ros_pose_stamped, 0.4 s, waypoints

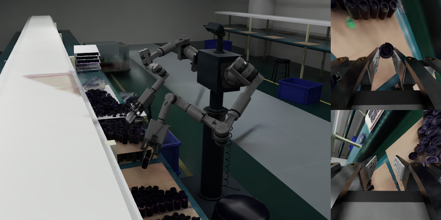R 562 131 163, 73 22 -65, -35 -69 -64, 38. L 551 409 53, 41 11 -91, 81 -50 31, 26. Camera 939 1736 817, -32 -88 -34, -94 34 0
right_pose: {position: {x: 0.5617, y: 0.1307, z: 0.1628}, orientation: {x: -0.854, y: 0.307, z: -0.338, w: 0.251}}
right_gripper: {position: 0.0383}
left_pose: {position: {x: 0.5511, y: 0.4087, z: 0.0529}, orientation: {x: 0.840, y: 0.497, z: 0.209, w: 0.059}}
left_gripper: {position: 0.0259}

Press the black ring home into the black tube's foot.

right_pose: {position: {x: 0.5623, y: 0.1302, z: 0.1623}, orientation: {x: -0.854, y: 0.307, z: -0.338, w: 0.251}}
right_gripper: {position: 0.0399}
left_pose: {position: {x: 0.5632, y: 0.4598, z: 0.0243}, orientation: {x: 0.868, y: 0.411, z: 0.257, w: -0.107}}
left_gripper: {position: 0.0197}
